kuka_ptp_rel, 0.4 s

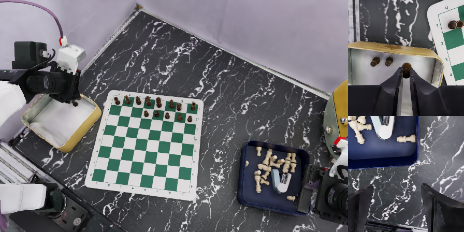R joints 7 100 88 -61 -4 -9, 355 -253 157, 31 10 -95, 31 -95 0, 69. L joints 31 82 54 -31 14 22, 288 451 99, 56 7 -82, 11 -99 -1, 10. Camera 143 -8 768, 33 22 -92, 54 -84 -1

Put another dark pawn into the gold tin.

R: GRIP(69.9)
L: PTP_REL {A1 0.69, A2 3.77, A3 -5.87, A4 6.66, A5 -0.06, A6 0.37}
L: GRIP(0.0)
